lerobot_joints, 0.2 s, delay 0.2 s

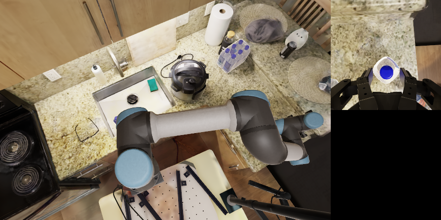R joints -287 -6 50 -150 -84 -18, -106 -884 359, 1 -31 -95, -100 -2 0, 50. Camera -81 -73 1458, 33 -15 -93, -41 -91 0
{"j1.pos": -287.1, "j2.pos": -6.3, "j3.pos": 49.6, "j4.pos": -150.4, "j5.pos": -84.3, "j6.pos": -17.6, "grip.pos": 59}

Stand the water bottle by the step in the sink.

{"j1.pos": -287.2, "j2.pos": -3.4, "j3.pos": 47.2, "j4.pos": -151.1, "j5.pos": -84.4, "j6.pos": -17.7, "grip.pos": 59}
